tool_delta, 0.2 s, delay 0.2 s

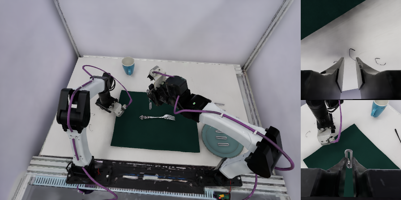R 8 663 464, -66 40 64, 69 0 72, 12. L -254 905 542, -1 100 -2, -53 -2 -85, 24. Camera 930, 1 84 55, 100 -1 0

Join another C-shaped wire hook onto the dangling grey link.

R500500500500500500493 L499499510501500500501
